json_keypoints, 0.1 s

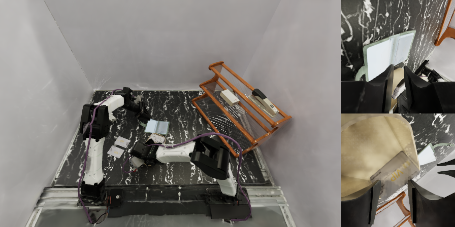R 255 67 51, 58 20 -79, 58 59 57, 46. L 448 105 62, 10 -76 -64, 9 -64 76, 16. Camera -110 -20 812, 62 -2 -79, -1 -100 1
{"right": {"points": [185.5, 42.8, 145.7, 235.5, 47.0, 31.8, 273.9, 86.1, 69.4]}, "left": {"points": [436.2, 196.1, 139.5, 449.6, 93.5, 76.1, 446.3, 116.7, 48.3]}}

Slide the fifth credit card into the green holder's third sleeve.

{"right": {"points": [179.6, 44.1, 145.9, 227.8, 47.8, 31.3, 266.3, 86.8, 67.5]}, "left": {"points": [436.1, 196.0, 139.7, 449.5, 93.4, 76.3, 446.2, 116.5, 48.6]}}
